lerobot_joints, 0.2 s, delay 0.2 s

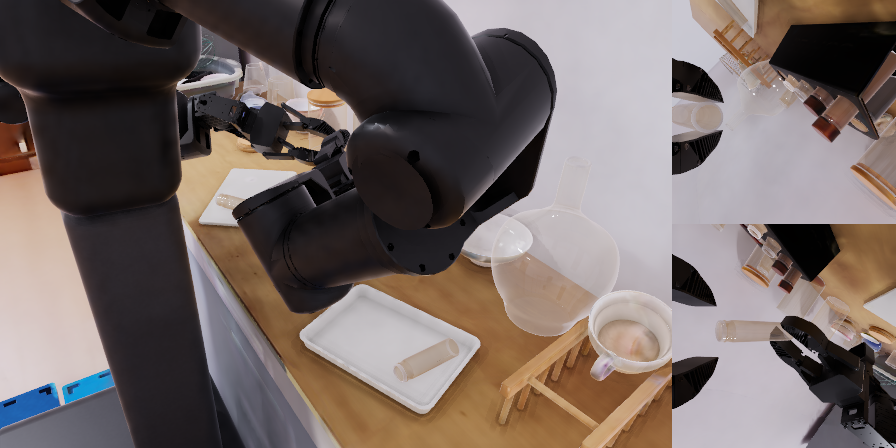R joints 120 -117 -46 -126 82 57 -15, 311 -67 239, 64 77 -3, -42 38 82, 50. L joints 28 16 -2 -113 144 34 27, 340 55 197, 62 -77 -14, 58 34 74, 28. Camera -85 -708 580, 42 74 -53, 87 -49 0
{"right_j1.pos": 120.2, "right_j2.pos": -117.3, "right_j3.pos": -45.8, "right_j4.pos": -125.8, "right_j5.pos": 81.5, "right_j6.pos": 56.8, "right_j7.pos": -14.6, "right_grip.pos": 53, "left_j1.pos": 28.0, "left_j2.pos": 15.7, "left_j3.pos": -2.0, "left_j4.pos": -113.2, "left_j5.pos": 144.3, "left_j6.pos": 34.3, "left_j7.pos": 27.4, "left_grip.pos": 29}

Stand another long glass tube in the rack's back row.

{"right_j1.pos": 120.2, "right_j2.pos": -117.3, "right_j3.pos": -45.8, "right_j4.pos": -125.8, "right_j5.pos": 81.5, "right_j6.pos": 56.8, "right_j7.pos": -14.6, "right_grip.pos": 53, "left_j1.pos": 27.6, "left_j2.pos": 17.4, "left_j3.pos": -3.5, "left_j4.pos": -113.4, "left_j5.pos": 144.8, "left_j6.pos": 32.9, "left_j7.pos": 25.9, "left_grip.pos": 15}
